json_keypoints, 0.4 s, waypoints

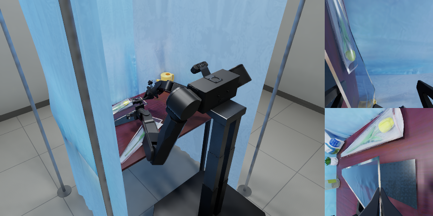R 583 19 120, 51 58 -64, -4 -72 -69, 1. L 550 132 126, 100 -6 4, -3 2 100, 99. Camera -641 853 1045, 64 -52 -56, -63 -77 0
{"right": {"points": [522.5, -50.3, 196.7, 583.9, 26.6, 127.2, 582.9, 11.4, 112.7]}, "left": {"points": [430.7, 139.0, 122.1, 548.3, 132.7, 185.8, 552.4, 130.5, 66.9]}}

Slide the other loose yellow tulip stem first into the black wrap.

{"right": {"points": [518.1, -59.5, 191.3, 580.3, 24.7, 128.5, 578.0, -8.3, 98.0]}, "left": {"points": [435.7, 138.1, 110.1, 553.8, 131.3, 172.9, 557.0, 130.5, 53.9]}}
